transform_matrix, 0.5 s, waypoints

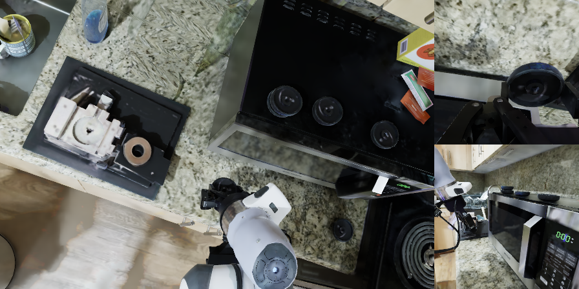R 540 -33 128, 44 -5 -90, 9 100 -1, 61. Camera 452 208 1006, 21 -25 -95, -5 -97 24
matrix: -0.895 0.087 0.438 0.540 0.073 0.996 -0.049 -0.033 -0.440 -0.012 -0.898 0.128; gripper: 0.061

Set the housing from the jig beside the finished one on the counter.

matrix: -0.757 0.486 0.437 0.473 0.417 0.874 -0.248 -0.249 -0.503 -0.006 -0.864 0.106; gripper: 0.021
